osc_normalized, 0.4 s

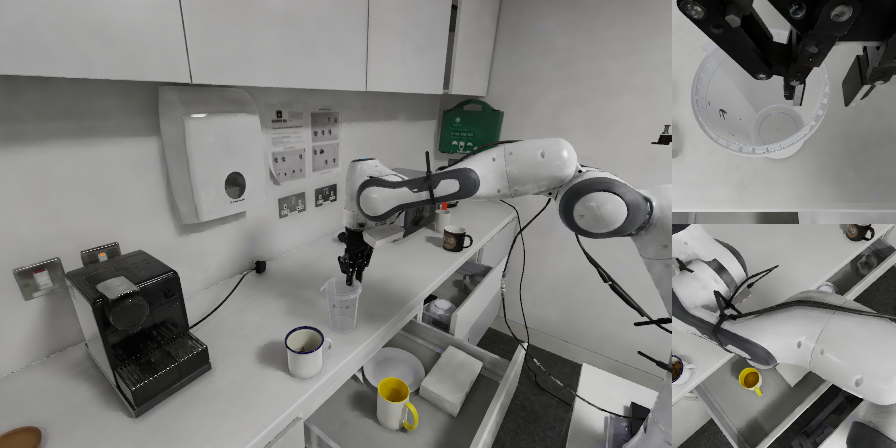R 712 120 126, 0 8 -100, -2 -100 -8, 36. Camera 228 773 601, 61 -71 -35, -76 -65 0

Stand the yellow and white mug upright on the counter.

[-0.275, 0.024, 0.120, -0.023, 0.000, 0.000, 0.17]
